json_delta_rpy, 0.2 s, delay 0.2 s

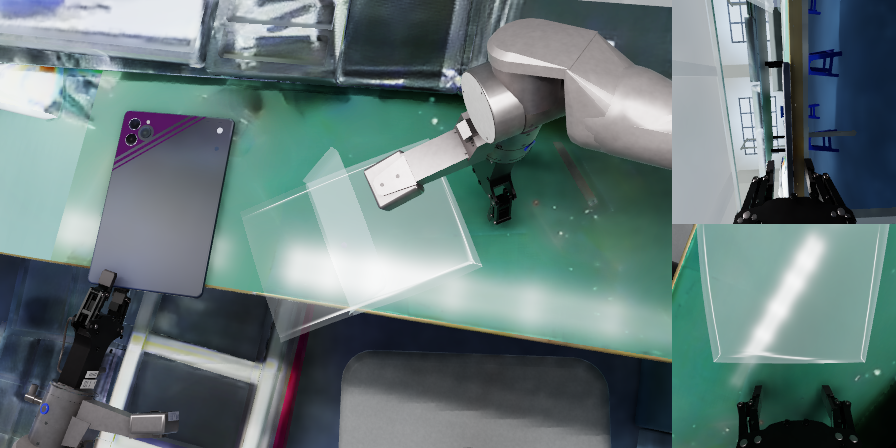R 393 -12 17, -4 9 -99, 92 38 0, 70. L 264 456 5, 96 -28 0, 0 0 -100, 36. Camera 147 3 850, 23 19 -96, 5 -98 -18

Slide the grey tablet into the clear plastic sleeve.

{"right": {"position": {"x": 0.2, "y": 0.8, "z": -3.4}}, "left": {"position": {"x": 0.1, "y": 0.2, "z": 0.5}}}
